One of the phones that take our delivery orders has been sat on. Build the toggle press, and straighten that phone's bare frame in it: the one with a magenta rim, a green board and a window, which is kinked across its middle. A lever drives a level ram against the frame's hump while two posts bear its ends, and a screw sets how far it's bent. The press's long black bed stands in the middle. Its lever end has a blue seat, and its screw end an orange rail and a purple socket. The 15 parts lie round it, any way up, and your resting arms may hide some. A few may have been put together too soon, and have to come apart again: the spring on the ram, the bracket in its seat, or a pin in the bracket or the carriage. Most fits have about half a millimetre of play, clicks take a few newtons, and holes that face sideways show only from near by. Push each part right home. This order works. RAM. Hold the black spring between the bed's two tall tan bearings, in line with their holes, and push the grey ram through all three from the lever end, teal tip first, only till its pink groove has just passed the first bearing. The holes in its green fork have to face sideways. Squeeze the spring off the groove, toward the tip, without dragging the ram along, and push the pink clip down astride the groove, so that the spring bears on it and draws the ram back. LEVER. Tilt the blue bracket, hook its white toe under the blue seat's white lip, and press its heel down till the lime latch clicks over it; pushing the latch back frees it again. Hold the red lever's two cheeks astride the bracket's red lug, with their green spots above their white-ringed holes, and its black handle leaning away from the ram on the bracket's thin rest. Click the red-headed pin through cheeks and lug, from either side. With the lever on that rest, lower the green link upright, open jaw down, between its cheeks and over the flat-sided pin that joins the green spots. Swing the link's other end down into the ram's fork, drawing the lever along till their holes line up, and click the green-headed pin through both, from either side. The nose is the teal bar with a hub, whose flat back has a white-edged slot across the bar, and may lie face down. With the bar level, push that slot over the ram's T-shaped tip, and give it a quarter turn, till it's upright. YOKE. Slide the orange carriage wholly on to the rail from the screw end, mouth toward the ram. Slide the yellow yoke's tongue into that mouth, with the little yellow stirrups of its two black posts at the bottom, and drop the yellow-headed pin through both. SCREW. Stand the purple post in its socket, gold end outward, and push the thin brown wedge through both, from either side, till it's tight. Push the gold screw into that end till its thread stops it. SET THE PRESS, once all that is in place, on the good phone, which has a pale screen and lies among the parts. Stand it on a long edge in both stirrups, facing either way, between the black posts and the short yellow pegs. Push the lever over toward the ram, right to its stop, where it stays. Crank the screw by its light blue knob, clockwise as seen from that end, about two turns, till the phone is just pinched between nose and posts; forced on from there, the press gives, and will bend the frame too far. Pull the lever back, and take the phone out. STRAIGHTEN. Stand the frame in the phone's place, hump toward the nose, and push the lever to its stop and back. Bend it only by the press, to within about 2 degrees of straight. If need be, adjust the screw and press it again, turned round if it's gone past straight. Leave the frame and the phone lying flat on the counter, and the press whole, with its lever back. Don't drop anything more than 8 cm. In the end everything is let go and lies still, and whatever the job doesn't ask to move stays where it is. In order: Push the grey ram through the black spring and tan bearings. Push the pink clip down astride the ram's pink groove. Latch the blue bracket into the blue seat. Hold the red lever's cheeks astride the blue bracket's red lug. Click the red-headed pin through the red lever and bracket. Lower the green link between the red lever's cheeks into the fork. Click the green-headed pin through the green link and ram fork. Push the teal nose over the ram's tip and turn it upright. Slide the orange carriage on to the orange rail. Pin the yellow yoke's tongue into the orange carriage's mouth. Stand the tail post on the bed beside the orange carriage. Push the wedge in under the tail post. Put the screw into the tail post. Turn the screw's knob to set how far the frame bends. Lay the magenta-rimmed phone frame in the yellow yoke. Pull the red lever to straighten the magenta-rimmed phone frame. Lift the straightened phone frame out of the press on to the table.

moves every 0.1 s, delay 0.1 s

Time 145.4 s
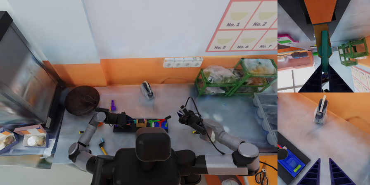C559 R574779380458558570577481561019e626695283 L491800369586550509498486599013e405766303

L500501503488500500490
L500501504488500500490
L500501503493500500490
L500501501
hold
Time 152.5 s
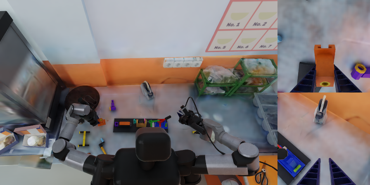C559 R574779380458558570577481561019e626695283 L421809370522597505477500597032e391739303

L548493500500516500490
L542495502501511500490
L532498500500507500490
L525499501500504500490
L515499501
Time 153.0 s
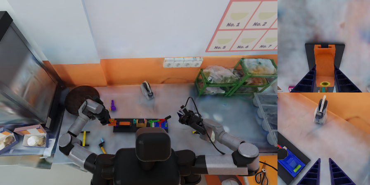C559 R574779380458558570577481561019e626695283 L441807370523597500498500600032e396742310

L511498500
L505498500
L503498500
hold
hold
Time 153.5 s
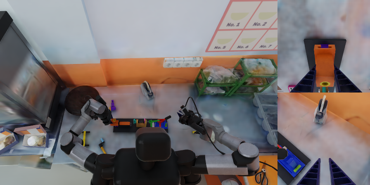C559 R574779380458558570577481561019e626695283 L445807370523597500499500600032e398743312

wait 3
L500502500
L501504501500501500490
L501505501
L501505501
L500506501
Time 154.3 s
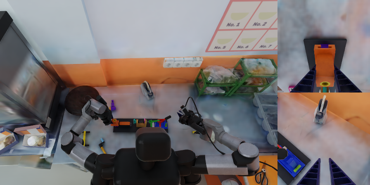C559 R574779380458558570577481561019e626695283 L446808370523597500500500600032e398743313

L500506500
L501505500
L502503501500500499490
L503502500
L503502500
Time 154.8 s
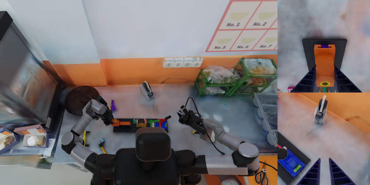C559 R574779380458558570577481561019e626695283 L447810370523597500500500600032e399744313

L505502500
L505501500
L505500500
L505501500
L506501500
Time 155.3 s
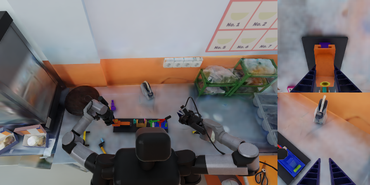C559 R574779380458558570577481561019e626695283 L449810370523597500500500600032e399745313

L506501500
L506501500
L504501500
L505501500
L505501500
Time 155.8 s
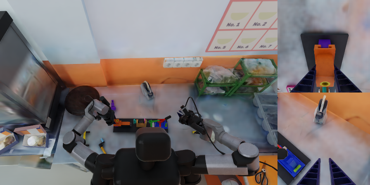C559 R574779380458558570577481561019e626695283 L451810370523597500500500600032e400745314

L506501500
L505501500
L505501500
L506501500e500497502
L507501500e500497502
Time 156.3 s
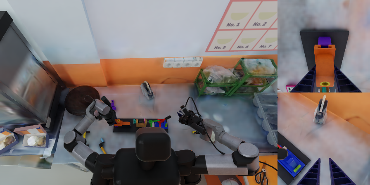C559 R574779380458558570577481561019e626695283 L453810370523597500500500600032e401745315

L505501500
L505501500
L506501500
L507501500
L505501500
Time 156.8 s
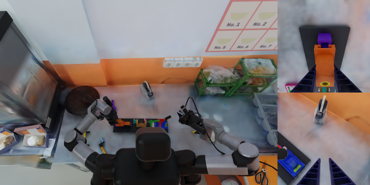C559 R574779380458558570577481561019e626695283 L456810370523597500500500600032e402745316

L505501500
L505501500
L507501500
L505501500
L505501500
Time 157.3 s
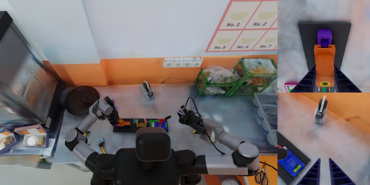C559 R574779380458558570577481561019e626695283 L458810370523597500500500600032e403745317

L505501500
L507501500
L505501500
L505501500
L506501500
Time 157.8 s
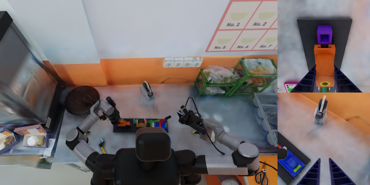C559 R574779380458558570577481561019e626695283 L461810370523597500500500600032e404746318

L507501500
L505501500
L505501500
L505501500
L506501500
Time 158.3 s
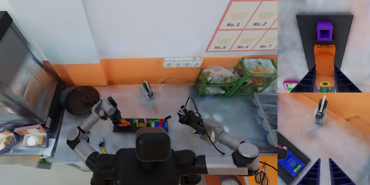C559 R574779380458558570577481561019e626695283 L463810370523597500500500600032e405746319

L505501500
L503501500
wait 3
L501500499
hold
L500500500500500500514
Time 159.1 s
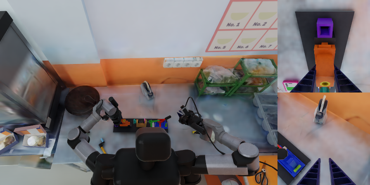C559 R574779380458558570577481561019e626695283 L465810370523597500500500600032e406746320

L500500500500500500509
L500500500500500500507
hold
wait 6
R509507501500500493500 L498492500
R519515502501501486500 L496485500
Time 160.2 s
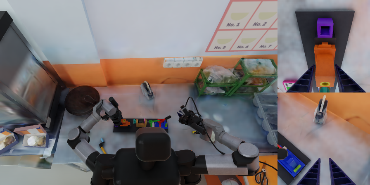C559 R575779380460559570577480561019e626696283 L465810370523597500500500600041e405746319

R530525499499501477500 L492477499502503498500
R538532496498500471500 L489474498503505496500
R539534491494498471513 L488485496506509494500
R536533487491497472513 L489498493509513491500
R532529486490496475507 L489504490509513490500
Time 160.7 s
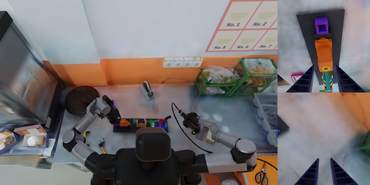C559 R593794378490575566559451564027e627699289 L461800369531595504511492599041e400742314

R528528484489496478500 L489503491508512491500
R527528481485495478500 L487503490512514490500
R525529477482493477500 L484504489516515489500
R520525479480491479500 L479506485520513489500
R516525477478490480500 L477506484524513489500
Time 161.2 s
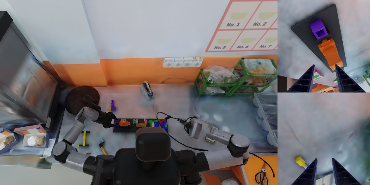C559 R608809367520588542528453584031e627711298 L454802365552584515534464587041e391744296

R510521480477490482500 L473508481527510493490
R505519479475490483500 L471508480529507496490
R501512487479491487500e487532525 L470509478529504502494
R498509490482492491500e487526521 L469509479530500506500
R497506494488495494500 L469507478529498512500
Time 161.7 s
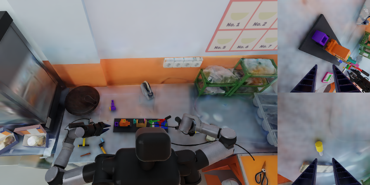C559 R611818356541591510501489599031e623726312 L440805357562563545543423548031e390749263

R497504496491496496500 L467508478527496516500
R499502497495498498500 L469507478524496521500
L469507478521495524500
L471505479517495526500
L470507479514495528500
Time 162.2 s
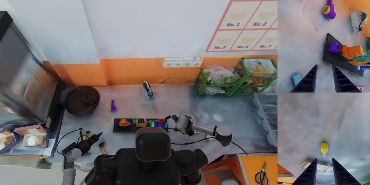C559 R611819355545589502496500600031e620731316 L423809347538553576569429514031e408757232

Re498493504 L472506479511496530500
Re498492504 L471507479508496531500
L473506480505497531500
L474507480503498530500
L474506480501499530500
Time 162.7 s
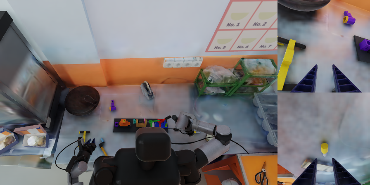C559 R611819355545589502496500600031e620729317 L406812337503549587597477509031e427758218

L471508479499498531500e526498491
L475507481498499526500
L477508482497499520500
L481507485497500513500
Re498494503 L487506489498500507500e483482496
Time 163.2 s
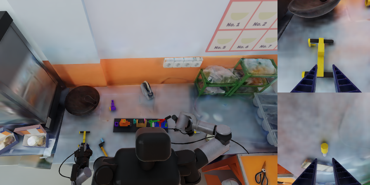C559 R611819355545589502496500600031e620729317 L393815329480546587597522511031e437756214

Re498494503 L493504494499500503500e486487498
L500503497
hold
hold
hold
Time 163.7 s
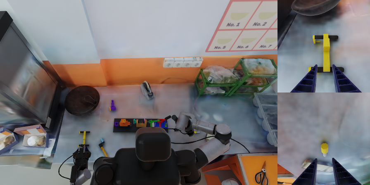C559 R611819355545589502496500600031e620728318 L390816326477545586595528510031e433752213

hold
R501503500 L500502501
R501505500 L499504503
R502505500500500501500 L499504504
R501506500 L499504504
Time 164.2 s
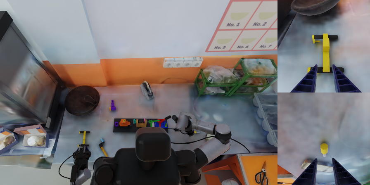C559 R611820355545589502496500600031e620728318 L390817327478546586595528510031e433753213

R503505500 L498504504e493501503
R502505499500500501500 L498505504e491500503
R502506499 L500505504
R503505499 L500505504
R503506499499500501500 L499504504
